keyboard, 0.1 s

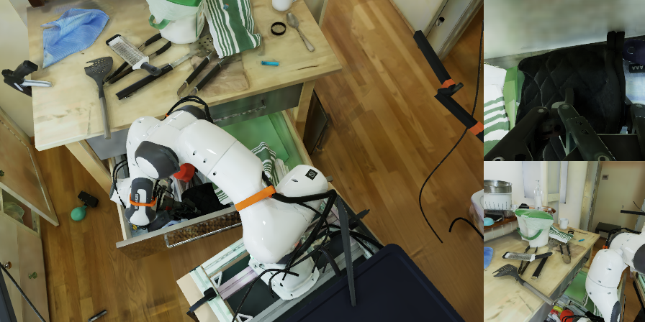R -179 1418 479, 75 66 -5, -65 73 -20, 44. Camera 1040, 0 89 45, 100 0 0

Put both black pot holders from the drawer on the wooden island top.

> r2 x40
